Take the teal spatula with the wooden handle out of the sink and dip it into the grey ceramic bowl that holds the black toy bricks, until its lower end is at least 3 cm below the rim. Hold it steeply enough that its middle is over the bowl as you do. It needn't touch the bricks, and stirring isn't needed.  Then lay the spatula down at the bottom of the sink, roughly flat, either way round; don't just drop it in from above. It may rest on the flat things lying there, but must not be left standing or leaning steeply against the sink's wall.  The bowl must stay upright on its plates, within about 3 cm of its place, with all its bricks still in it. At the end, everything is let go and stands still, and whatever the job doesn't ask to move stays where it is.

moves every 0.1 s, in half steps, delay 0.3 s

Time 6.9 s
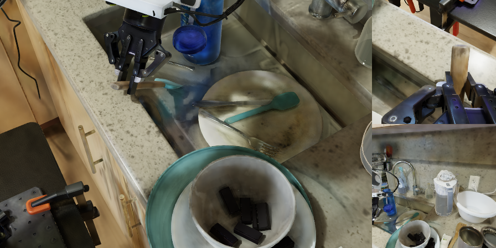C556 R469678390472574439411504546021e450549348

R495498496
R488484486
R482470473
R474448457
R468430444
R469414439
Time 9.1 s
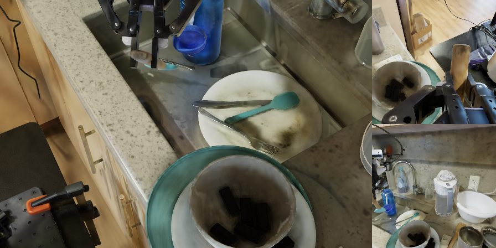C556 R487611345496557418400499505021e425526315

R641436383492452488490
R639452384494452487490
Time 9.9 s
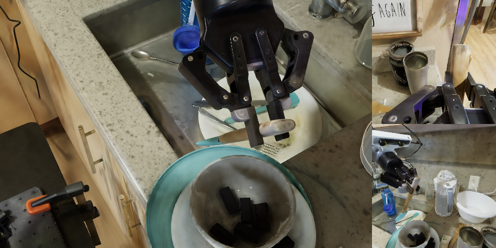C556 R521597305527546415405498468021e411525297

R549466509502482489490
R543466517502486489490
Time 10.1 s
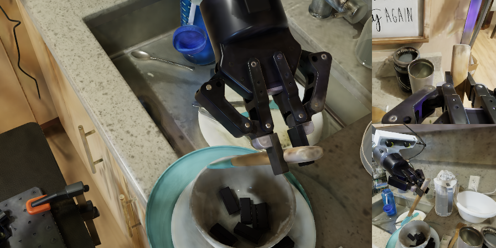C556 R524597300531545416407498464021e410525295

R542464520502486489490
R542464520502488489490
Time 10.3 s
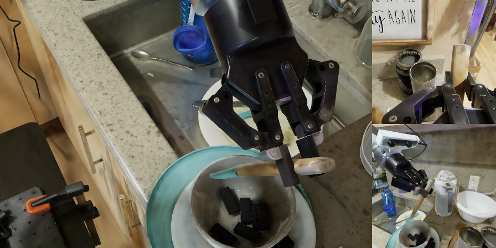C556 R525597299533545417407498462021e409525295

R542464520504488488490
R534468516502492489490
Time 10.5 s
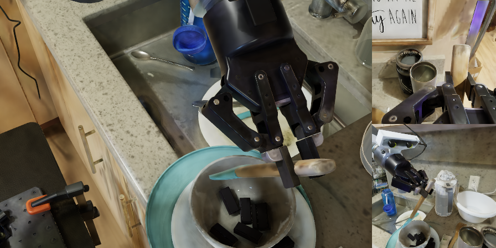C556 R525597299533545417408498462021e408525294

R525474510503496493490
R516484506
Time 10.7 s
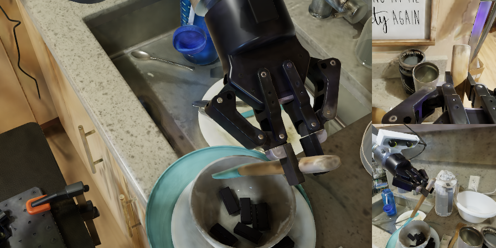C556 R527596299536544418408499460021e408525294

R508494504
R502500503
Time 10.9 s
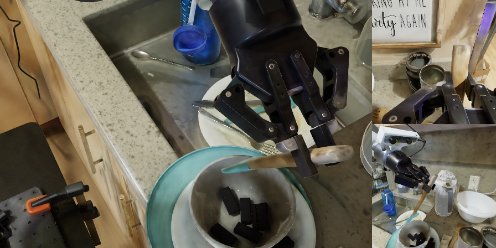C556 R529594300539544419409502458021e408525294

R499504503
R499506503
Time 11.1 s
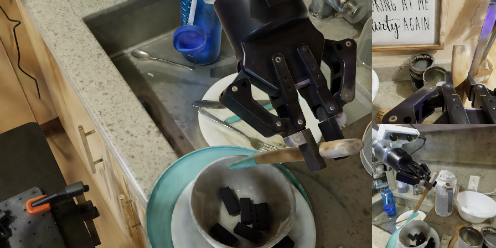C556 R531592301540544420410504457021e407525294

R500506500
R500506500
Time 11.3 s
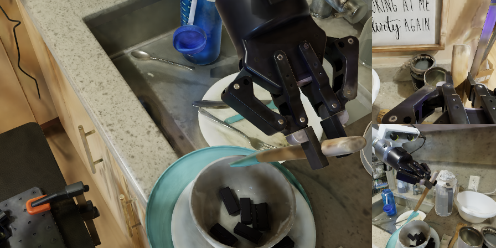C556 R531592301540544420410504457021e407525294

R500506500
hold
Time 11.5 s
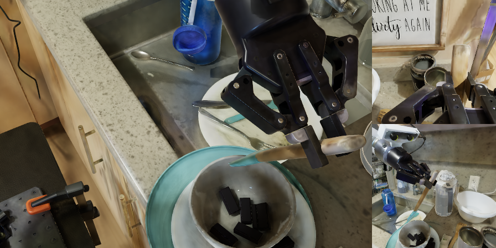C556 R531592301540544420410504457021e407525294

hold
hold
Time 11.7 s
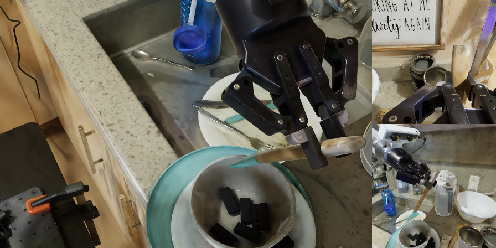C556 R531593301540544420410503457021e408525294

hold
hold
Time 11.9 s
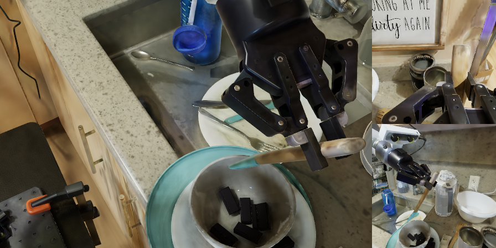C556 R531593301540544419410503457021e408525294

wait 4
R494516502496500498490
R493532504493500497490
R488560508488500496490
R487580509483498497490
R486586507479498494490
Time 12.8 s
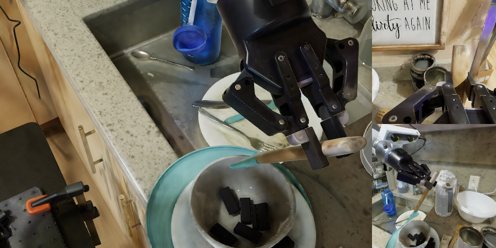C556 R531593301540544419410503457021e408525295

R488586508478498493490
R491566504483498492490
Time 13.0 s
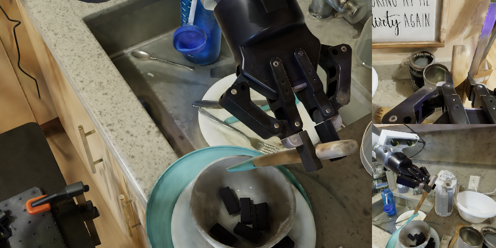C556 R530597302540543419410502457021e410525296

R492548503486498493490
R496522498490498492490
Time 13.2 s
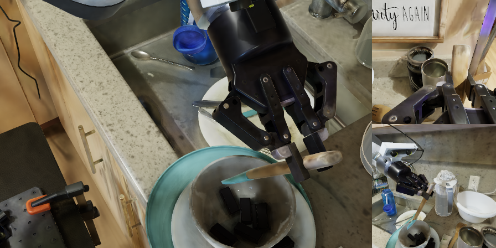C556 R529606304540538417410500457021e414524300

R498504497493498493490
R497494495494498494490
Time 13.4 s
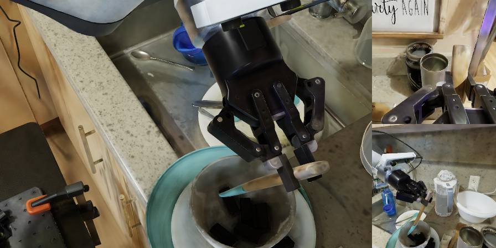C556 R528610304540536416410499457021e417524302

R497490495495498496490
R497490495495498496490
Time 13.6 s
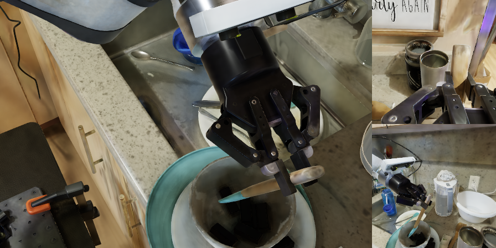C556 R528613305540535415410499457021e419524304

R497492495497498495490
R497494495497498495490
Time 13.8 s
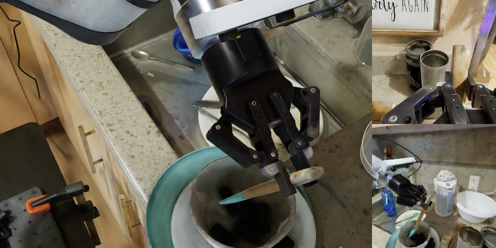C556 R528613305540534415410499457021e419524304

R495496496
R494498499
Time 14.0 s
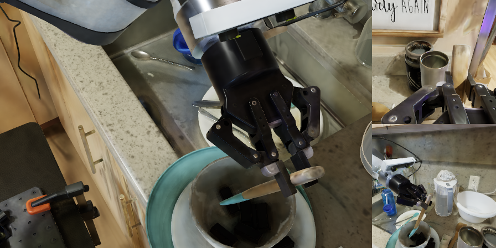C556 R528613304540533415410499457021e419524304

R494498499
R496496501
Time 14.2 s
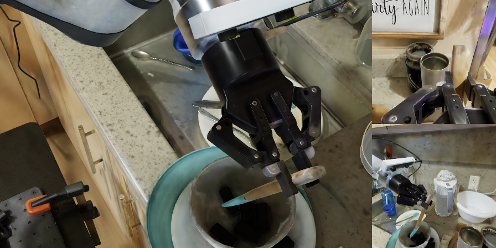C556 R528612304541532415410500456021e419524304

R497496499
hold
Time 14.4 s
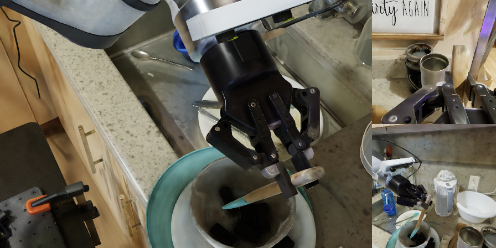C556 R528612304541531415410500456021e419524304

hold
hold
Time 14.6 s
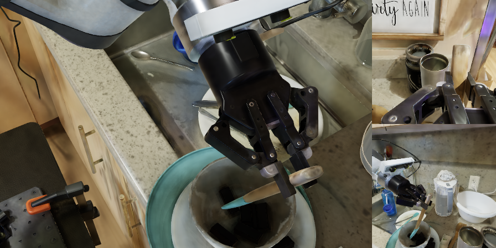C556 R528612304542531415410500456021e419524304

hold
hold
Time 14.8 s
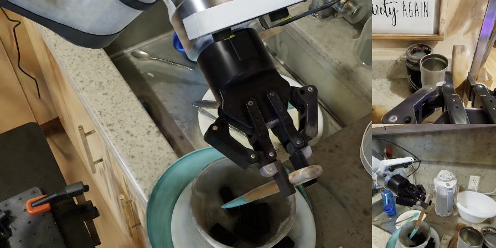C556 R528612304542531415410501456021e418524303

hold
R502484499501500502490
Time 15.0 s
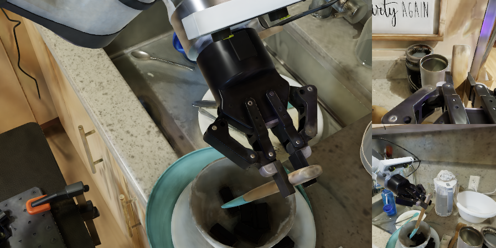C556 R528612304542531415410501456021e418524303

R502468499502500503490
R502436499506500506490
R503408501509500506490
R492400532515498509490
R477406563522498515490
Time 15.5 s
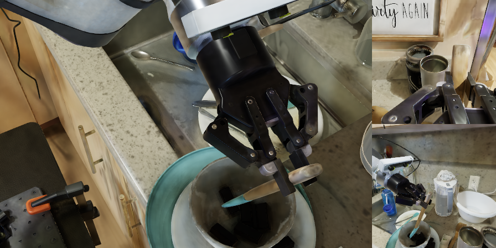C556 R528610304542531415410501456021e417524302

R459452609525496517490
R450496641525494517490
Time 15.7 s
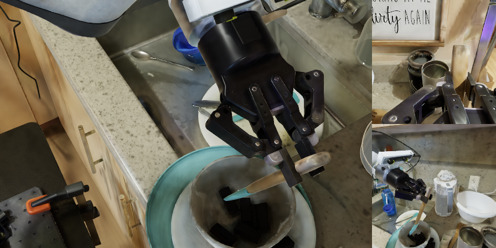C556 R528602304543533416411502455021e413524299

R446538661524492518490
R447564667520494520490
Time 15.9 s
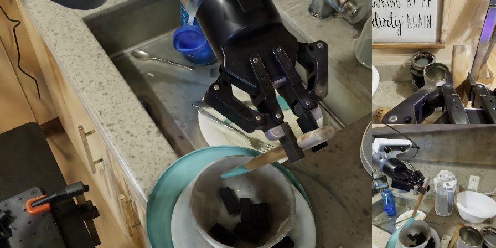C556 R526596310543540419411503454021e409525297

R453588661520496520490
R459604656522500519490
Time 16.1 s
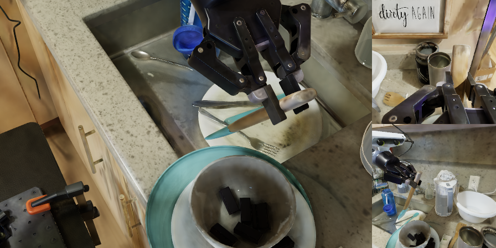C556 R523596318544545422412503452021e408525296

R468626648525502520490
R474642642528502520490
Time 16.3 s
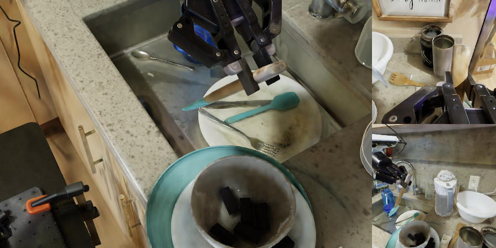C556 R517600330545551426414502449021e410525298

R479656631529502522490
R481664623529502522490
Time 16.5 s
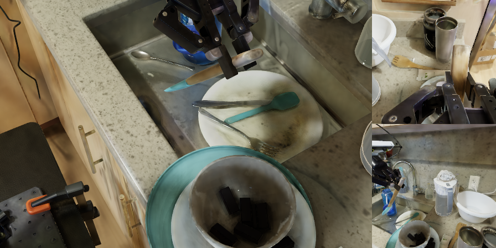C556 R512608342544557431415501447021e414524303

R483670612527502523490
R481674606527504523490
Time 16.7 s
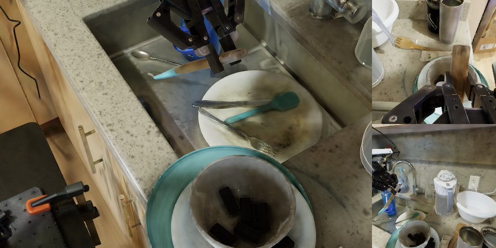C556 R511616349542562434416501447021e417525306

R481676599527504523490
R484676595527504523490
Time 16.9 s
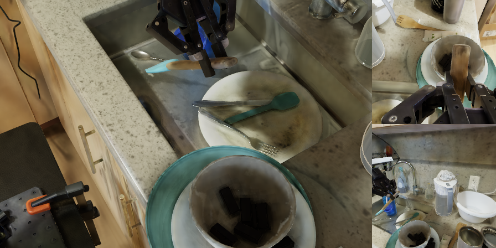C556 R508630359539570440416500445021e422525312

R484672588527504523490
R485670582527506523490
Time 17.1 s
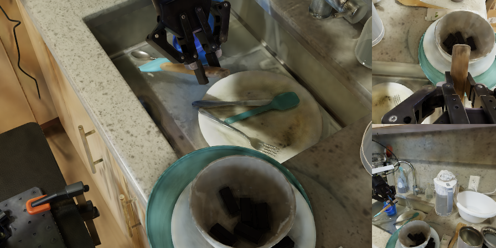C556 R507642365536575445417499444021e427527317

R489664574527506523490
R491660570525506524490
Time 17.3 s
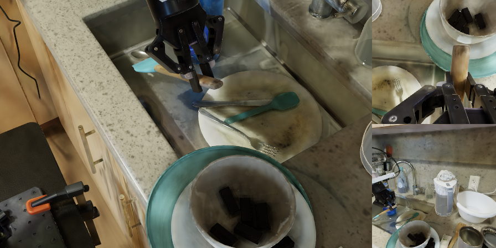C556 R505651369534579449417499444021e431528321

R493654565525506524490
R492650560527508523490
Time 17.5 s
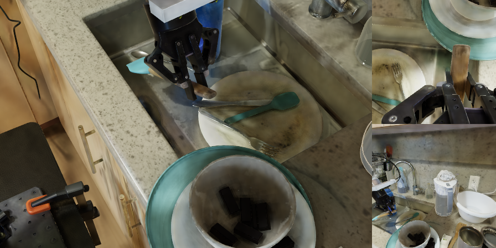C556 R503665376529584455418498443021e437531327

R491644556527508523490
R492640553526508521490
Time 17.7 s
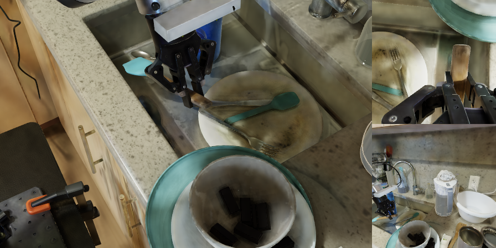C556 R502675379525588460419497442021e442535331

R491634549526506521490
R492630546526506521490
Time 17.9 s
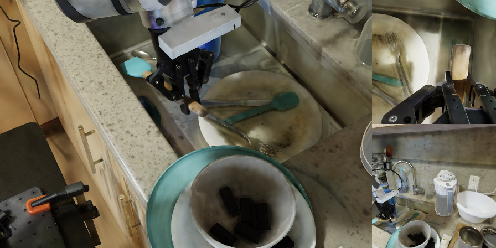C556 R500685383521592466419497442021e447538335

R493626540526506521490
R494622538524504522490
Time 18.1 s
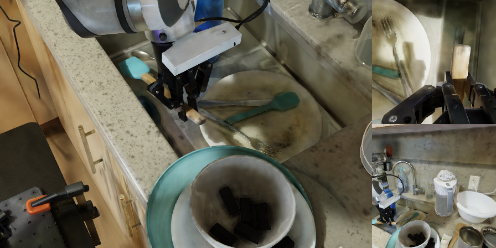C556 R499694386516594471419497442021e451542338

R495616537523504521490
R494610535522502519490
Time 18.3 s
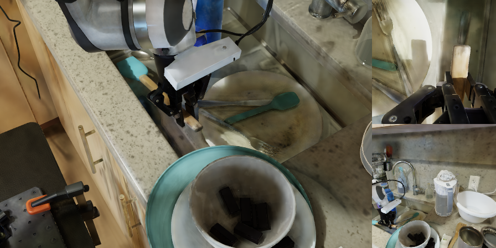C556 R498700387513596475418497442021e455545340

R495590532520502516490
R495572529516502513490
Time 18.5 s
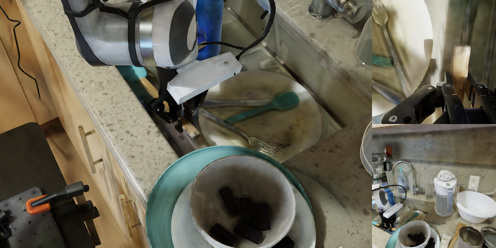C556 R497707389509598480418496443021e459550341

R498548523512504511490
R502532521508504509490
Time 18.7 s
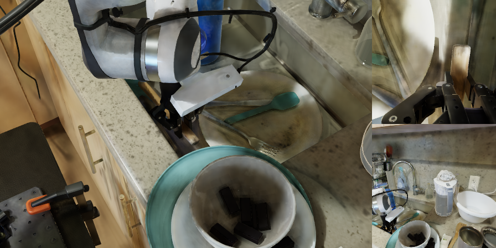C556 R497715391505599486418496442021e464555343

R502520518506502506490
R501516516506502506490
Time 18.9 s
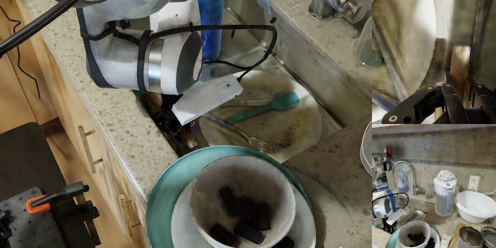C556 R496718391504599488419496442021e466557344

R499516513506502506490
R498516511504502507490
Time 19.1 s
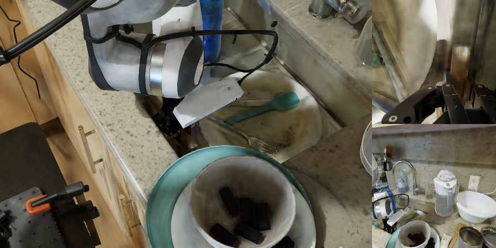C556 R496719392503599489418496442021e467559344

R500516507503502505490
R501514504
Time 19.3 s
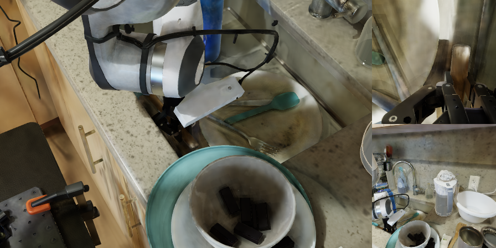C556 R497719393503599489418496442021e467559344

R501510504
R499504503
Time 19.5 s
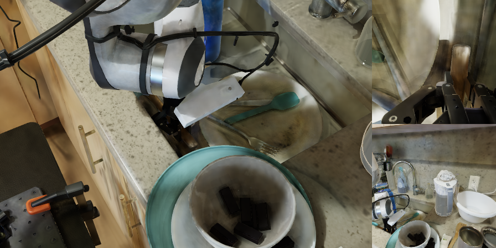C556 R496720393501600490418495443021e468560344

hold
R500496500
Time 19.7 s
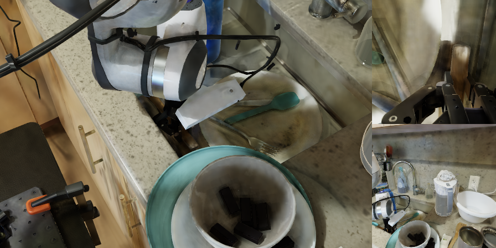C556 R497722393500600491418495443021e469561344

R499496498
R499496496
